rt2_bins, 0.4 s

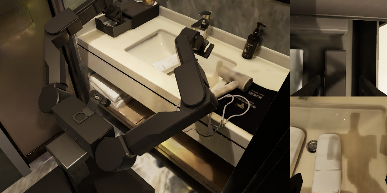R 689 -153 126, 66 4 -75, 6 -100 0, 99. L 697 414 69, 44 -8 -89, 0 -100 9, 47. Base. Camera -162 -591 760, 52 47 -71, 67 -74 0

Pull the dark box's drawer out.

0 128 128 128 128 128 128 1 128 126 114 127 129 127 137 128 128 128
